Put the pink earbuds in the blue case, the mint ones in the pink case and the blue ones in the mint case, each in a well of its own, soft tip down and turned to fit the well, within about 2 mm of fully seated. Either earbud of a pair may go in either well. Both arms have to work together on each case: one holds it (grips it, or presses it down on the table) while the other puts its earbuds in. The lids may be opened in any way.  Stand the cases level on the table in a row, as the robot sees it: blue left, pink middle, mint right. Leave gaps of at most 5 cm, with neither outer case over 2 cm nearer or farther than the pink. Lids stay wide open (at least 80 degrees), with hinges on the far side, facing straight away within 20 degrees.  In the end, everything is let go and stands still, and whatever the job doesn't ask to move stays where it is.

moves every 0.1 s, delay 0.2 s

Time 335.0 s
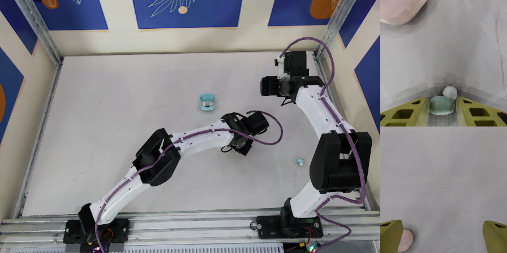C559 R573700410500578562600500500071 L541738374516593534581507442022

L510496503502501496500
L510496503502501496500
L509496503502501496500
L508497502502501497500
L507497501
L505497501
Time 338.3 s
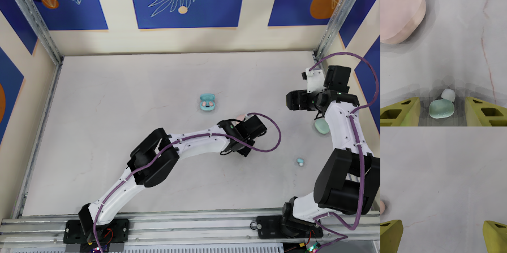C559 R591700396490577563599501514071 L545738376529584546579506439037

R478505487503493500500 L508455521523500479500
R474505490504494499500 L503451520523499479500
R469506492505493499500 L501447519524499478500
R469507491505495499500 L497443516524498478500
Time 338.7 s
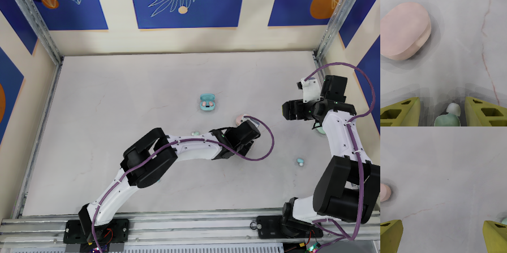C559 R586706390486578561598503519071 L545738379539572558578507438037

R472507491505497499500 L494439515524498477500
R475507490505499500500 L490436512524497477500
R476507490506499500500 L486434510524497477500
R478508489506499500500 L481433508524496476500
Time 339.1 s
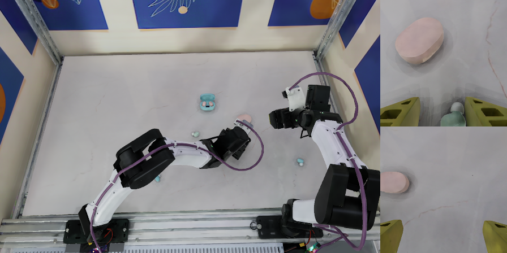C559 R575712386481577561596502527071 L542734380547556568579508439037

R478508489506499500500 L477431506524495476500
R479507488506500500500 L471430503523495476500
R480507488506500500500 L467428501523494476500
R488501494506501500500 L476435503519495479500
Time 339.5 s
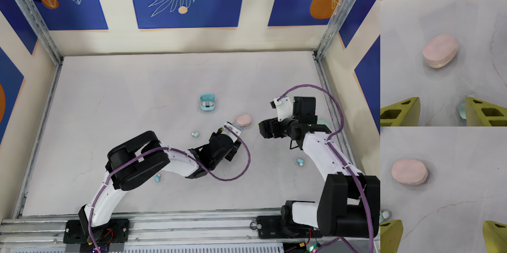C559 R567718381478577561595502531071 L534728378552539576580508441037

R491499496505501500500 L477437503517495480500
R493498497505502500500 L476442502516495482500
R491500494505501500500 L472447500514495484500
R494499495504501500500 L479452502512496486500
